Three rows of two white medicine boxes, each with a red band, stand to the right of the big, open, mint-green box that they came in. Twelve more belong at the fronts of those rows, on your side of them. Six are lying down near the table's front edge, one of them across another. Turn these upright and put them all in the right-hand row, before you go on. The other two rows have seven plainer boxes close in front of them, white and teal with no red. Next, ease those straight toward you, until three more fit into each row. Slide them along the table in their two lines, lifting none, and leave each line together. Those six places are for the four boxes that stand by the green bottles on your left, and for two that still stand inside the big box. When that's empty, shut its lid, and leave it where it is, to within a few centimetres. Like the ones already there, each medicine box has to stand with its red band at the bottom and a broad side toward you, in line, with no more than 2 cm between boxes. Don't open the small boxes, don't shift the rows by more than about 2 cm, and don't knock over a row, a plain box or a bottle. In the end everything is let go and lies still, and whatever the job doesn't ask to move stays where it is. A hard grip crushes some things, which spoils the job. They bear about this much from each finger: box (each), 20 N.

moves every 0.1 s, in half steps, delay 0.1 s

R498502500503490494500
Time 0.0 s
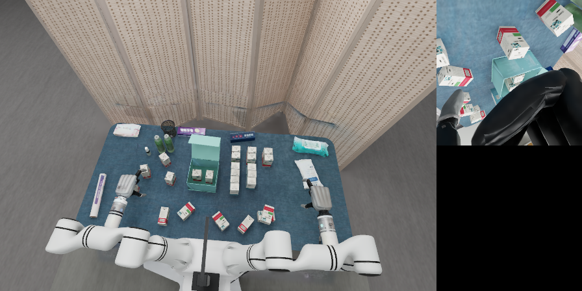C559 R605761340445573540507456589102e615691266 L412773358561570536496458590105e375703287

R496504498507478489500
R480518498510462481500
R464530497514452475500
R439544495514448473492
R427552492514448473492
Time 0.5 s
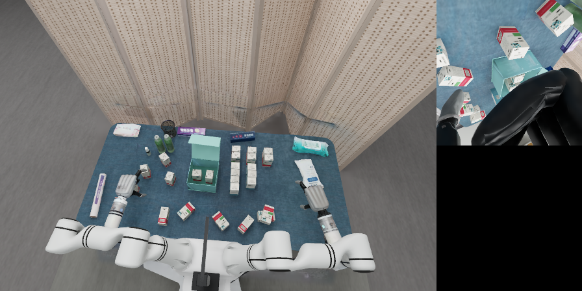C559 R600765339446578531475450583101e615698269 L412773358561570536496458590105e375703287

R407560490514448475490
R399562491516448475494
R386564488514448477492
R385564488512450477495
R380562485512450477492
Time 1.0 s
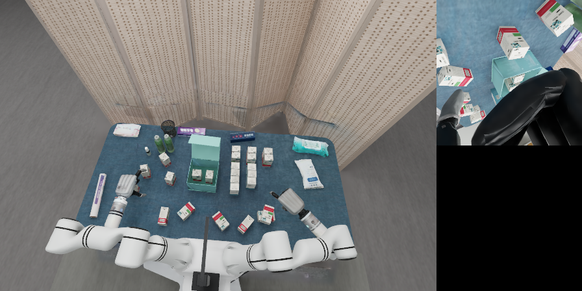C559 R575780337455587519431452554085e611713279 L412773358561570536496458590105e375703287

R382562482512452477495
R381560476512452477500
R379556473512450477500
R381552468510450477500
R382552464512448475500
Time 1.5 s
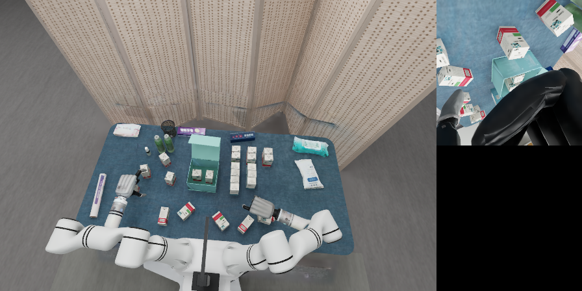C559 R545795332468594514406467512078e604718294 L412773358561570536496458590105e375703287

R392548459512448475500
R400542457512448473500
R418536459514448473500
R428530458514446475500
R449524466512454477500
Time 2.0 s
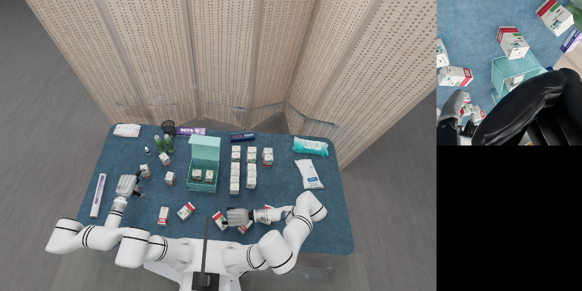C559 R521806322485598514407491465078e594716311 L412773358561570536496458590105e375703287

R463516473512460479500
R480510482509472485500
R487506487505482492500
R495504492502492496500
R497502494
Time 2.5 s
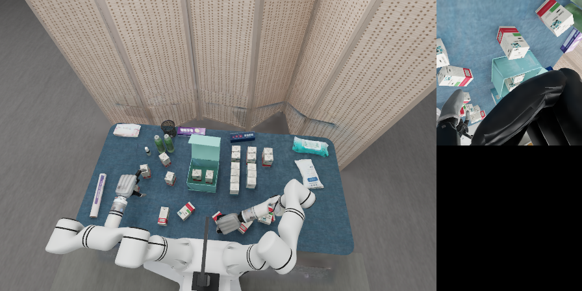C559 R513809317494598519419506442078e584711321 L412773358561570536496458590105e375703287

hold
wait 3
R498518496
R497534492
R499538492
R499536494
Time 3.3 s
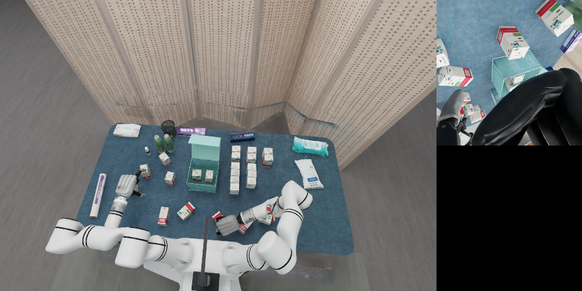C559 R513814316494598519419506442078e582715320 L412773358561570536496458590105e375703287

R498528498
R500522498
R500512500500502500491
R502508500500502500491
R502504502500502500483
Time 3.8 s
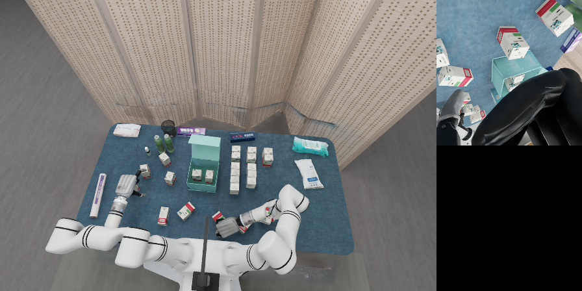C559 R512819315494598519419506442067e581720319 L412773358561570536496458590105e375703287

R500502502500500500483
R500500502500500500483
R500500502500500500483
R500500502500500500489
R500500502502500500491
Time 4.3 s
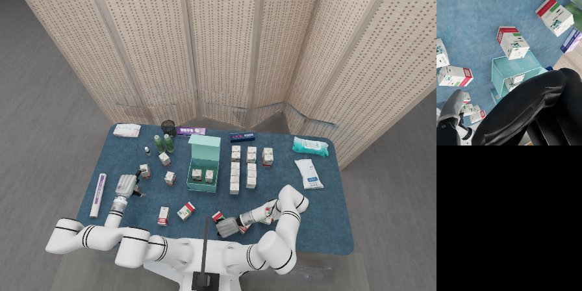C559 R513819315494598519419506442043e581720319 L412773358561570536496458590105e375703287

R500500500500500500491
hold
hold
hold
hold
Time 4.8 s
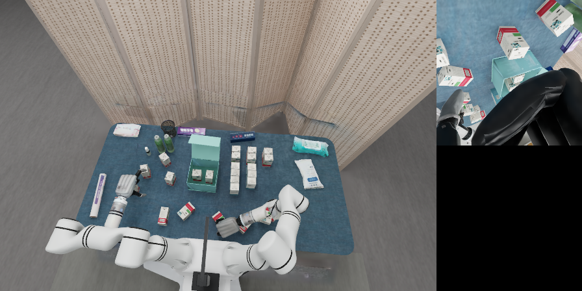C559 R513819315494598519419506442043e581720319 L412773358561570536496458590105e375703287

R500482500
R500464500
R498460504487514507490
R499466506473526514490
R503470512466536519490
R505472516464538519490
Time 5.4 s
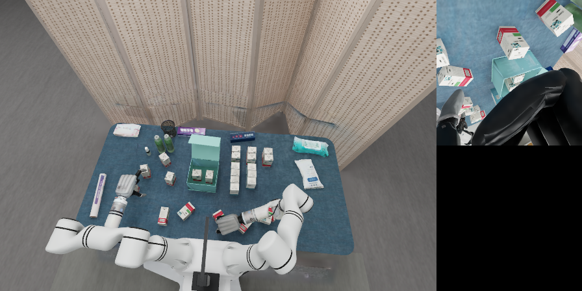C559 R513811316488599503411491456043e585718317 L412773358561570536496458590105e375703287

R506474520462540519490
R506476522462540519490
R508478525462540519490
R510480525462542519490
R512482527464542519490
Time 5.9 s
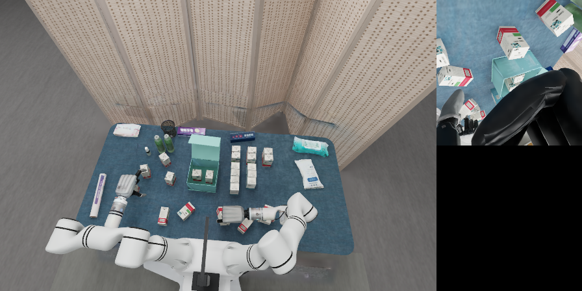C559 R515806320470593478405468493043e589724310 L412773358561570536496458590105e375703287

R512484525464542519490
R512486525464542519490
R514488525462542519490
R514488523462542519490
R512488521462542519490
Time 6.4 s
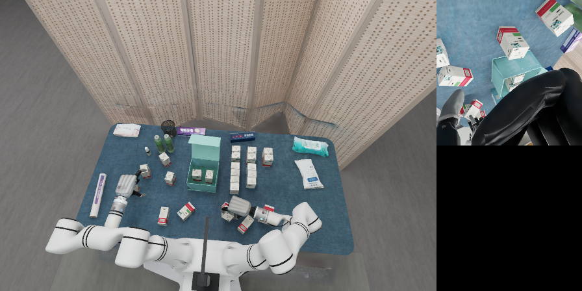C559 R518802326445575464418459540043e593729301 L412773358561570536496458590105e375703287

R510490517464542519490
R510492519464544519490
R507494515462544519490
R505496516462544519490
R503498512462542521490
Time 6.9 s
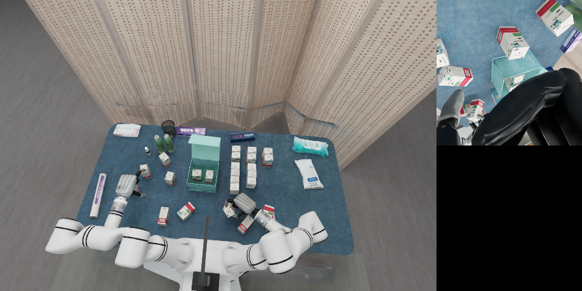C559 R520800331420551468448468579043e598730292 L412773358561570536496458590105e375703287

R501498510462542521490
R499502508462544521490
R495504508462544521490
R494508505466538519490
R494508503472532519490
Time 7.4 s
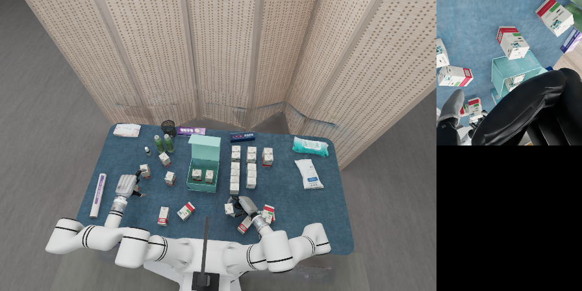C559 R520801333405528489486492599043e600733282 L412773358561570536496458590105e375703287

R498508502479524514490
R498504502487516509490
R498500502494508505490
hold
hold
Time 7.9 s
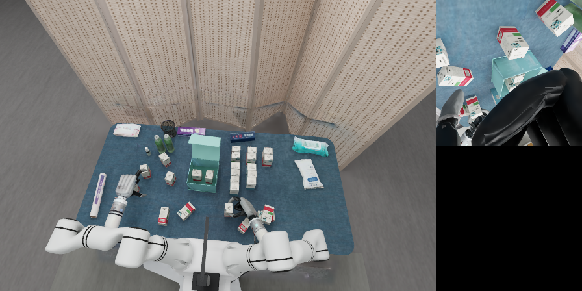C559 R520803333402519500501505600043e598736278 L412773358561570536496458590105e375703287

hold
R498508500500502502490
R496518500502504500490
R498520500
R498516498
R500510500500502500530
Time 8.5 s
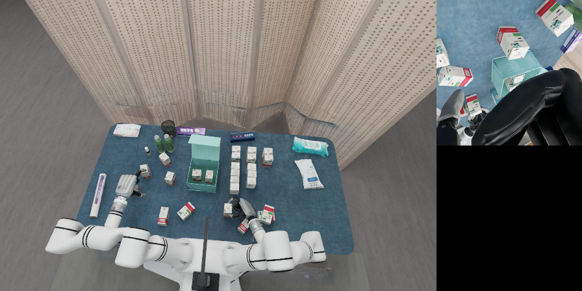C559 R519806334402519502503504600043e596738277 L412773358561570536496458590105e375703287

R500506500500502500530
R500502500500500500516
R502502500500500500505
hold
hold
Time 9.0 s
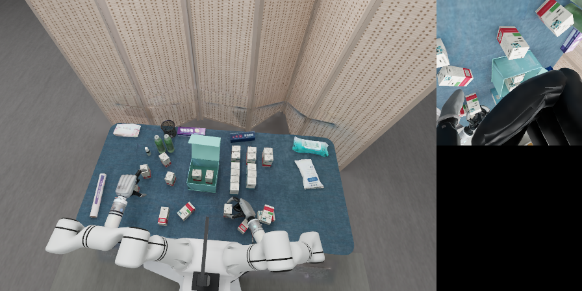C559 R519807334402519503504504600058e596739276 L412773358561570536496458590105e375703287

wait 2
R500494500
R500486500
R500462500
R502442500
R502450502510484495500
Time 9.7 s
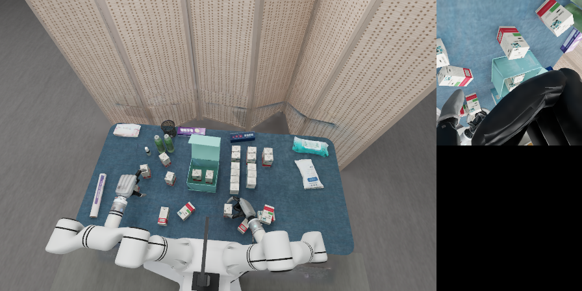C559 R519800333402519502503504600058e598735278 L412773358561570536496458590105e375703287

R502470502517468488500
R500484502522456480500
R498488502524450478500
R500494504526450478500
R500498504528448475500
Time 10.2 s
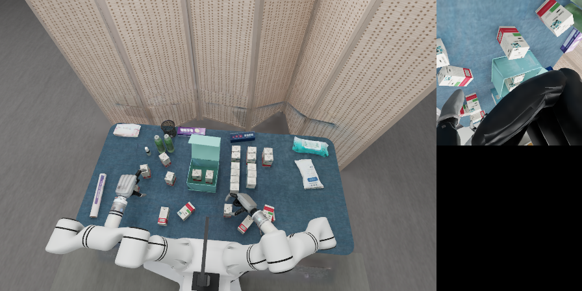C559 R519795334409533476471489595058e602725289 L412773358561570536496458590105e375703287

R500500502528448475500
R498502504528450477500
R498504504526450478500
R499504506526448478500
R499504506528448477500
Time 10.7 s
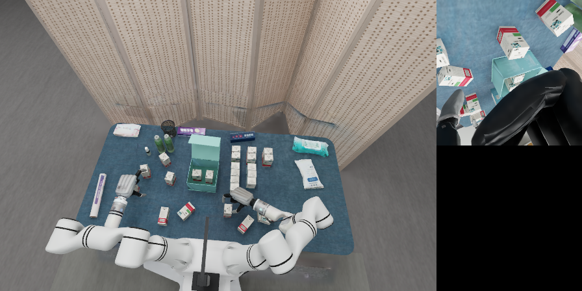C559 R518795335435557450430480568058e598716305 L412773358561570536496458590105e375703287

R498504504528450477500
R498504504526450480500
R501502506526450480500
R500502504522456480500
R498500502519462484500
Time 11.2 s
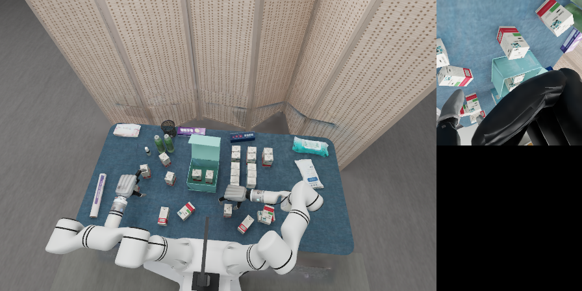C559 R518796335475580446404485523058e588707319 L412773358561570536496458590105e375703287

R500500502515472489500
R500500500511480491500
R502500500506490495500
hold
hold
